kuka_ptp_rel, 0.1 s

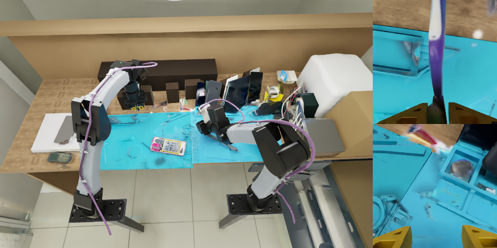R joints 26 96 40 13 0 -3, 368 -134 56, 66 31 -68, 46 -89 4, 35. L joints -17 133 125 -80 -1 -28, 435 175 99, 2 1 -100, 19 -98 -1, 11. Camera -143 -33 850, 54 -2 -84, -4 -100 0

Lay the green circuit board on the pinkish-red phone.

R: PTP_REL {A1 0.72, A2 1.65, A3 2.03, A4 -0.36, A5 1.31, A6 1.42}
R: GRIP(35.9)
L: PTP_REL {A1 0.01, A2 0.48, A3 0.47, A4 -0.19, A5 0.05, A6 -0.24}
L: GRIP(0.0)
